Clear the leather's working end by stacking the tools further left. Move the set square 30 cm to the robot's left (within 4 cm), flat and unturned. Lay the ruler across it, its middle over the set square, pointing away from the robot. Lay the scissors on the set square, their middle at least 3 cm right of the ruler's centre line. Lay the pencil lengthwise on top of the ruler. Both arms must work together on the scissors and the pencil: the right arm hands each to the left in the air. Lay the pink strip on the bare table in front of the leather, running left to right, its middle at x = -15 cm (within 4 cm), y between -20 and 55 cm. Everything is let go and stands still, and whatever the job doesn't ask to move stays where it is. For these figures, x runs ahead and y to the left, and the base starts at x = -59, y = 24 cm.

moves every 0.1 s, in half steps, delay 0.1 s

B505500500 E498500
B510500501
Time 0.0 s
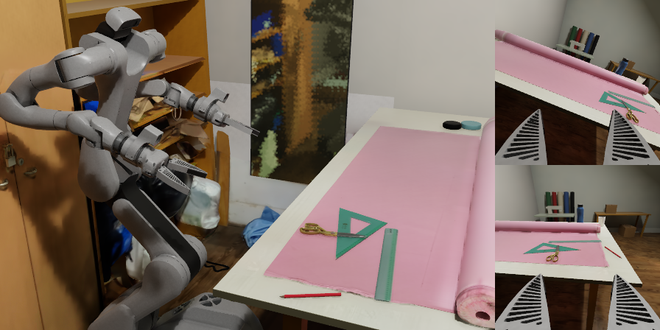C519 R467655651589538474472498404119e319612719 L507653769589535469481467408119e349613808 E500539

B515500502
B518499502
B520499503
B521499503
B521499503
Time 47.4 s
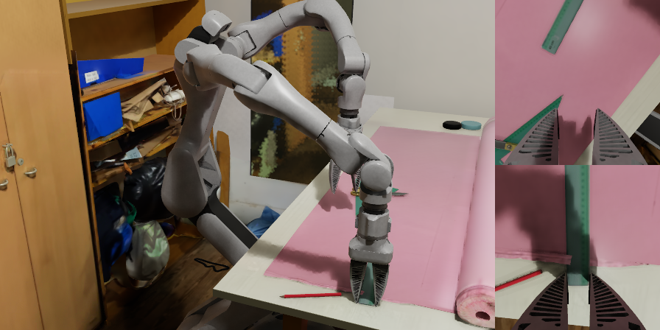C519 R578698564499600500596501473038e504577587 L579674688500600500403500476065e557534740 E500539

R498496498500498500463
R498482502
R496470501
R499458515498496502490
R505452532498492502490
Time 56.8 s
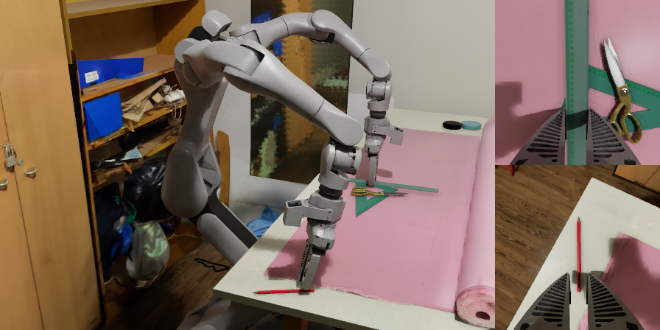C519 R539693575479598497489501599030e498565585 L615694754500600501469501405038e567551779 E500539

R498520500 L503508495
R496522499 L503504495
R498516500 L503500495500500498519
R500512500 L503498495500500498519
R502508500 L503498495500500500517
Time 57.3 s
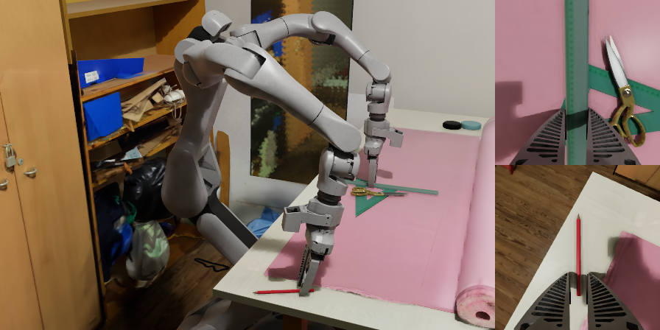C519 R539697575479598497489501599030e499567585 L615695754500600501469501405045e567552779 E500539

R502506502 L503498497
R504502501 L499500496
L497500497
L499500496
hold
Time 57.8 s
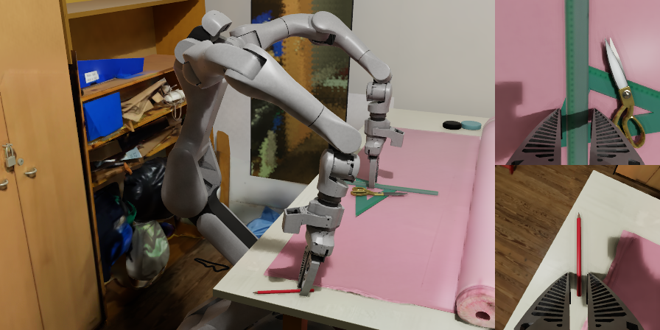C519 R539697575479598497489501599030e499567585 L616695754500600501469501405054e568552779 E500539

hold
hold
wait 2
R500500498500498500470 L500492500
R500500498500498500470 L498484498
R500500500500498500491 L495464489497504497500
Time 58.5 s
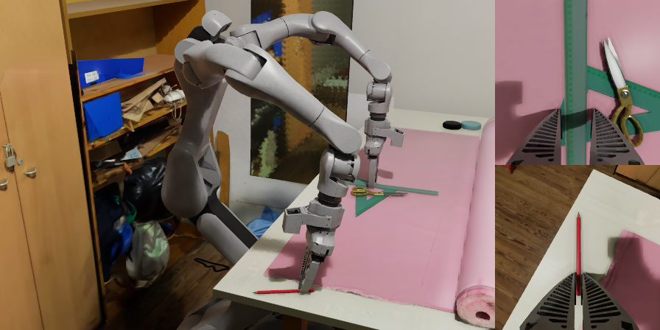C519 R539697575479598497489501599008e499567585 L615694753500600501469501405054e567551779 E500539

R500500500500500500494 L491450479497510497500
R500498498500500500494 L484442458494520493500
R500494498500500500494 L474440438492528490500
R500482500 L462442414489534488500
R498472502 L457446399487540487500
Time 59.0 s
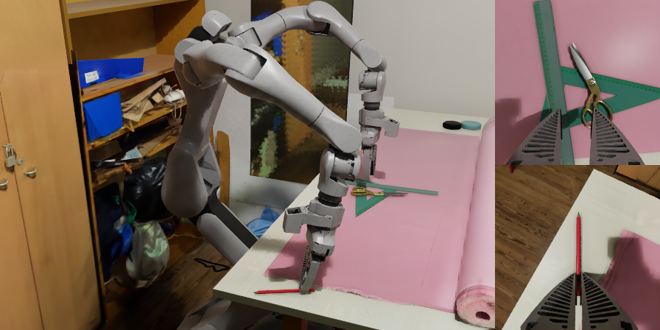C519 R540697575479598497488501599007e499567585 L609682742504600495454497411054e563542784 E500539

R505464515500508500494 L448454387484546485500e481486535
R510460528500516500494 L440458378484550483500e488498529
R528460551500526500494 L431474384485550487480
R540462567498534500494e537468518 L432478380485550487480
R549466581498542500494e546458524 L437484385487548487493
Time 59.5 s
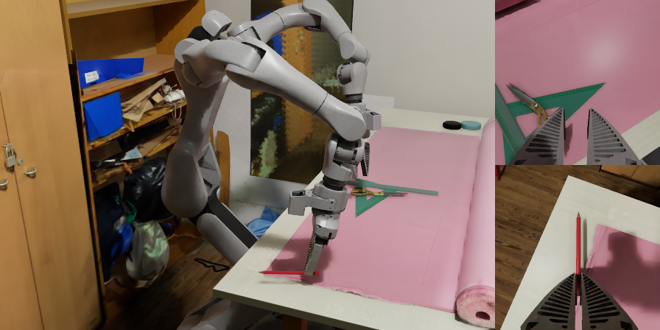C519 R544688585479598501504499600007e501563587 L594671712511597477420495440037e560538788 E500539

R565468588496548499494 L439488391487546487500e515516484
R575470604496556501494 L446496408488538490500e517524486
R580472617496562501494 L449508427490532494500
R586476628494568501494 L468510448495522495500
R584480637494570501494e522498514 L478510464497514497500
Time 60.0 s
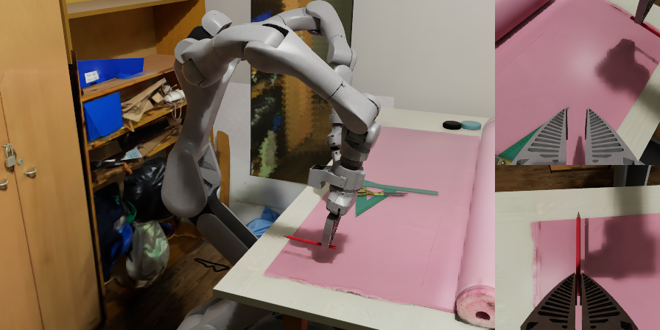C519 R559682612482598511547499588007e511553594 L582669688510593464404499471034e562541784 E500539

R579486634494568501494e516516507 L492506481497508497500
R559498626501566504494 L496502491e503510503
R551504607501556504494
R551504597498550502494 L502504502
R543506583498542500494 L503502503
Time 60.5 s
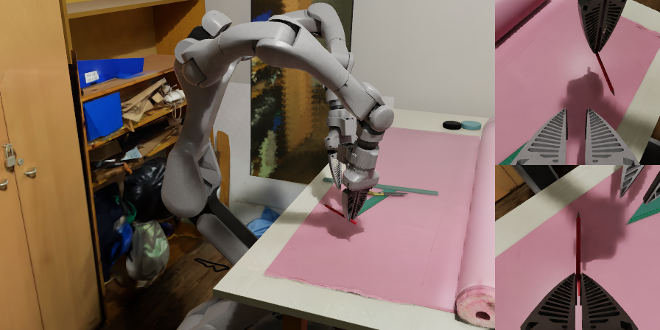C519 R579678644490598519588500548007e519552599 L579670684509592462403500476034e564542782 E500539

R534508570498534500494e532514526 L504500501
R521508549498522502494e522520516
R509512529500514502494
R504510516500508502494
R500504508
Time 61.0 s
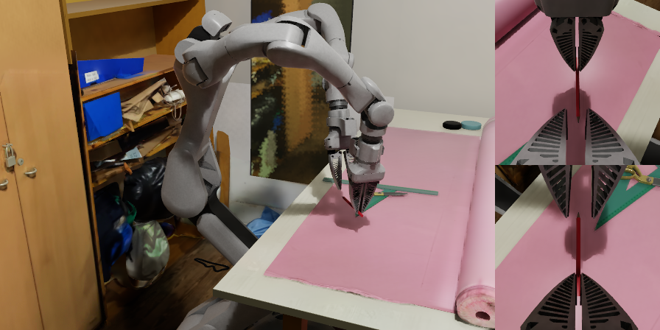C519 R586680657494598520596500527007e525554605 L580670684510592462403500476034e564542782 E500539

R499502504
R499500504
R499500504
R499500504
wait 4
L500502500
L500504498
L502514491
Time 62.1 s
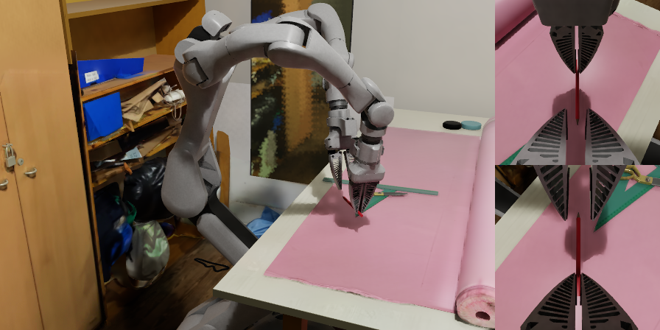C519 R586680658494598520596501526007e526554605 L580670684510592462403500476034e564543782 E500539

L503520485
L502530481
L502538481
L499536486
L498530492
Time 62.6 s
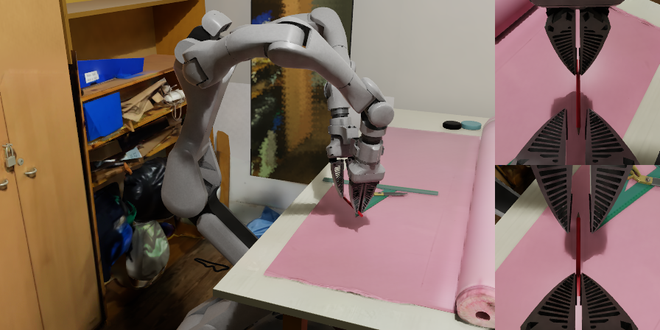C519 R586680658494598520596501526007e526554605 L581677681510592462403501476034e566546778 E500539

L499516496
L498506498
L498500498500500500467
L498500498500500500467
L498500498498500502487
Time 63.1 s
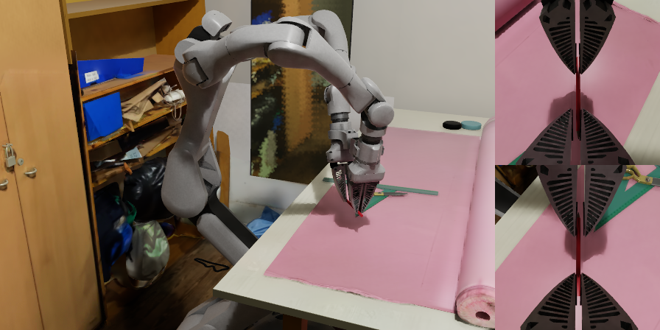C519 R587680658494598520597501526007e526554605 L581680680510592462403501476010e567548776 E500539

L498500498498500502494
L500500498500498500494
L500500498500500500494
hold
hold
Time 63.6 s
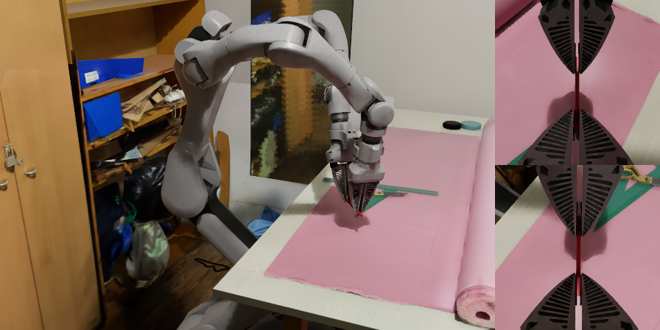C519 R587680658494598520597501526007e526554605 L581680680510592462403500476007e567548776 E500539

hold
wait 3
R500500500500500500524
R500500500500500500524
R500500500500500500518
hold
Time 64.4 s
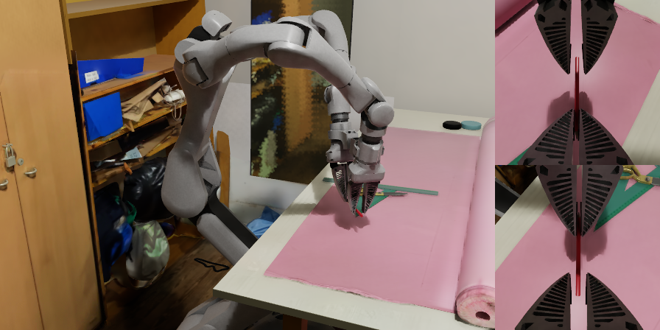C519 R587680658494598520597501526028e526554605 L581680680509592462403500476007e567548776 E500539

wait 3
R500496498
R502492498
R502480489
R504468483
R500470465501494496500 L504498509500496500494
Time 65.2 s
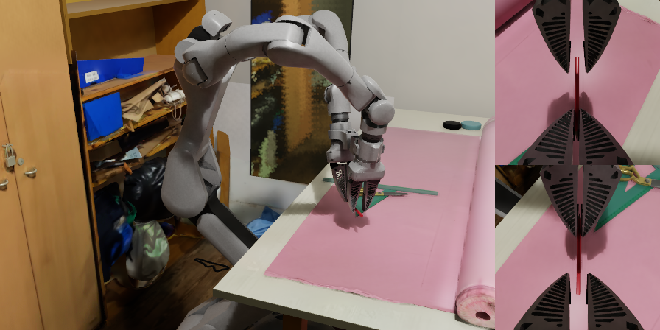C519 R586678658494598520596501526030e524553604 L581680680509592462403500476007e567548777 E500539

R497478449503488493500 L510496516500492500494
R485488425503480487500 L521496538500484500494
R479496408504472483500 L532498560500476500494
R472500394510462479500e404538427 L548498584500466500494
R467506380511456475500e394558430 L557500600500458500494
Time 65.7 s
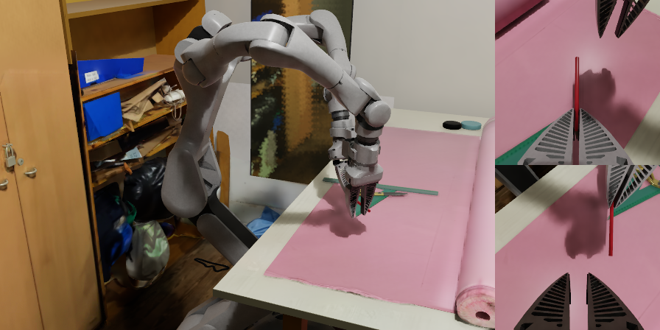C519 R583675640499598521589491545030e512553595 L586680690515592464407501463007e565549784 E500539

R455520371513456475500 L567502616498452500494e465530600
R454522369515454474500 L573502625498450500494e456538604
R451528372513454477500 L568516638499446504494
R446536377511456477500e473580488 L568518638499446504494
R448544395510462481500e491574496 L571518632500448502494
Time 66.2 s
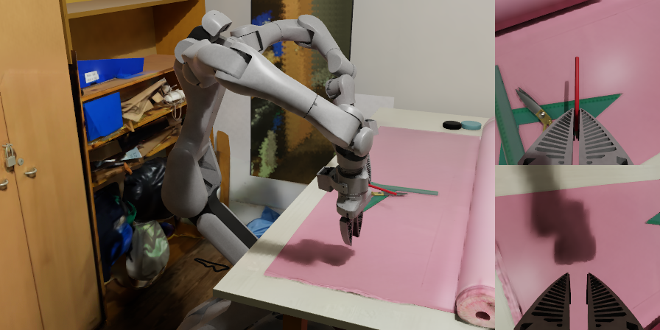C519 R574679608511594532555467577030e494568584 L604681720529592473431500428007e556555806 E500539

R443554400509466486500e504564501 L571516623500450500494
R447554420508472490500e509546504 L559518608500456500494e470530540
R454552434506478492500e511536504 L550522593500462500494e478530530
R470538460505486497500 L522538571499472504494
R492520483502494498500 L517530547498482502494
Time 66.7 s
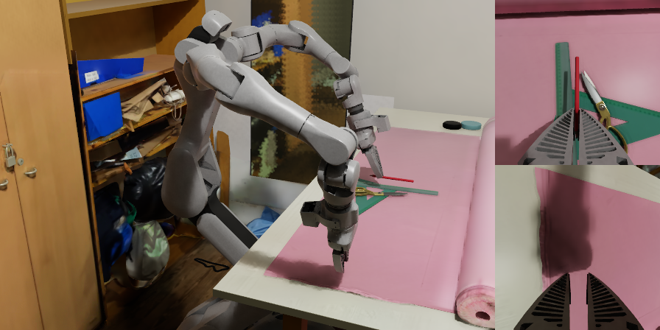C519 R565689590513591540532458585030e494578584 L620685747537592486463501407007e549561815 E500539

R501508494 L508518525500490502494
R501504494 L500512510
R500502492 L496506501
R501502494 L496504501
R501502494 L496504501
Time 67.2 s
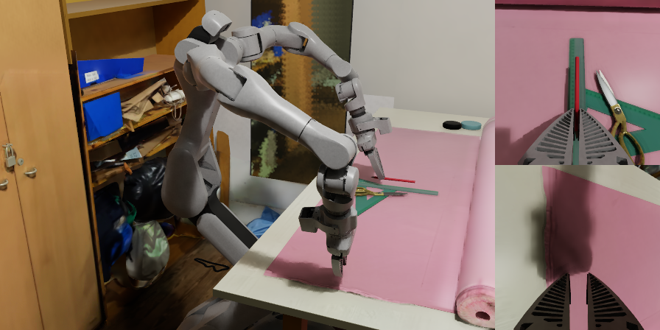C519 R565690590513590541530457585030e495580584 L623688751538592488469500405007e549562816 E500539

R501502494 L496504501
R501502494 L494504499
L496502499
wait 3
L500502500
hold
L500508502
L501512504
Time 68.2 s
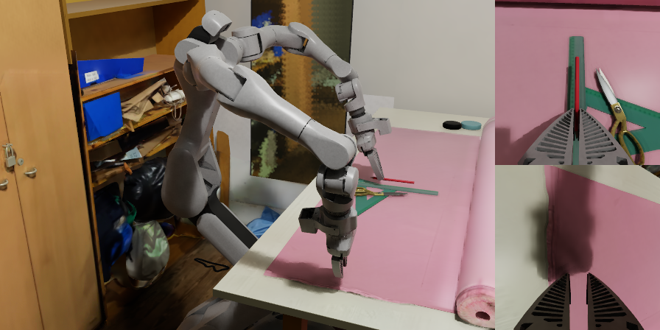C519 R565691589513590540530457585030e495580584 L622689751537592488469500405007e549563816 E500539

L501516504
L502518502
L502516502
L502512502
L502508502
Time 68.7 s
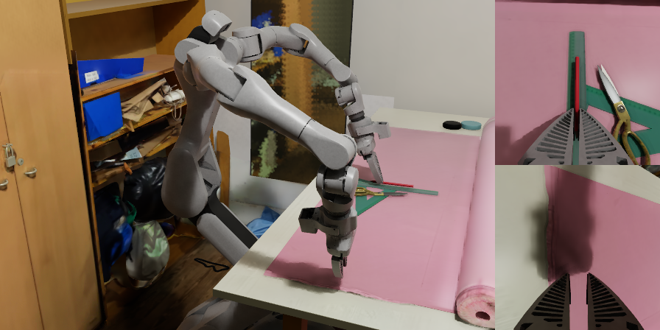C519 R565691589513590541530457585030e495580584 L622693752537592488469500405007e550564815 E500539

L502504502
L504502501500500498518
L504500501500500498518
L500500502500502500514e502492498
Le503490495
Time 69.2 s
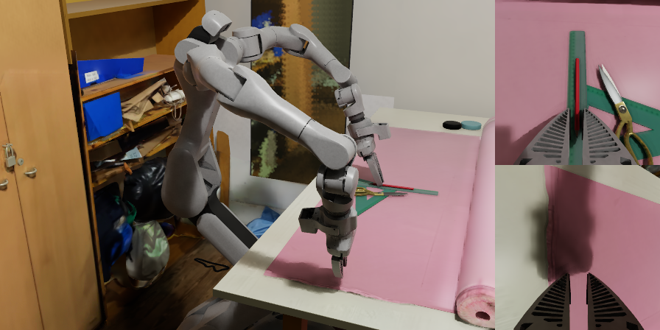C519 R565691589513590541530457585030e495580584 L621694752536592488469500405023e550564815 E500539

L510492498
L506498499
hold
hold
hold
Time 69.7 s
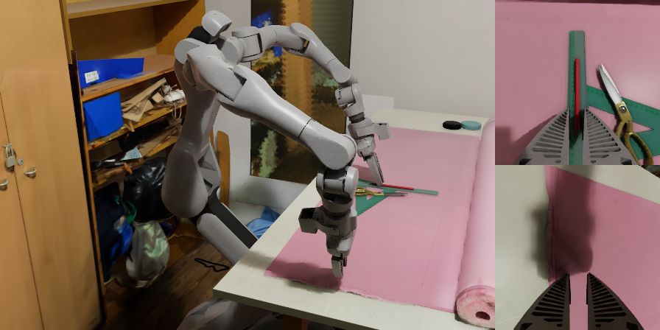C519 R565691589513590541530457585030e495580584 L622694752537592488469500405023e550563815 E500539

hold
hold
hold
R500502500500500500476 L498494500
R500506502500500500476 L498486500
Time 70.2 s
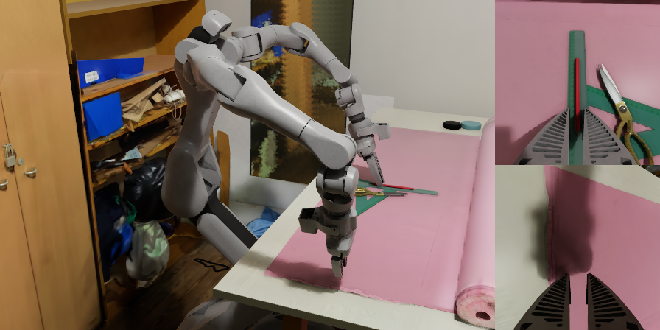C519 R565691589513590541530457585021e495580584 L622693752537592488469500405023e550563815 E500539

R500516498500500500494 L498464502
R499524496500500500506 L500446502
R496526491500500502506 L512424506
R493524485500500502505 L516412509
R490520482500500500505 L523414513
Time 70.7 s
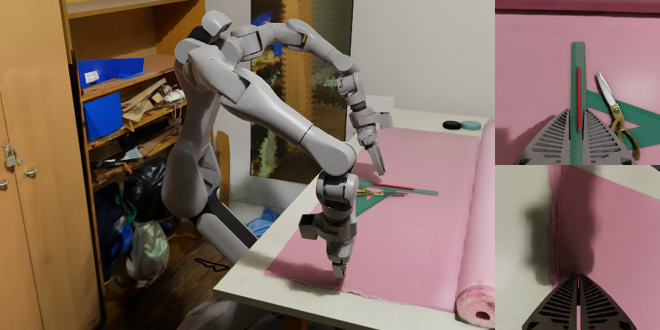C519 R565695587513590541530457585002e496582585 L623681753537592488468500405023e547559817 E500539

R487516478500500500505 L526422517
R486514476498500502505 L520444514
R487514478 L514462509
R487510480 L505482505
R485510477 L500492500
